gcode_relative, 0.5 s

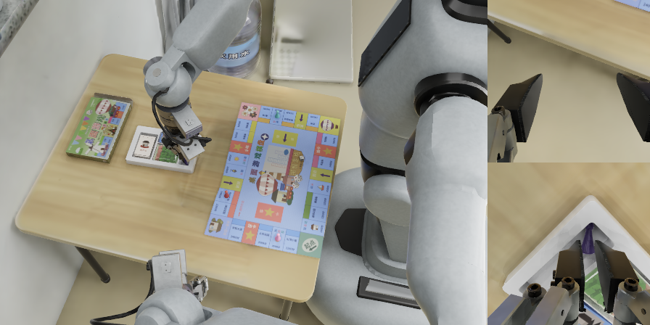R 494 23 26, -1 1 -100, 69 72 0, 13. L 391 370 143, 17 -47 -87, -94 -34 0, 62. Camera 198 638 1101, 11 -50 -86, -98 -21 -1

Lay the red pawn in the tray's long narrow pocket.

T1 G91 G1 X-26.0 Y12.1 Z25.9 A11.1 B10.8 C-2.8 S19.0
T2 G91 G1 X0.0 Y0.0 Z0.0 A0.0 B0.0 C0.0 S61.2
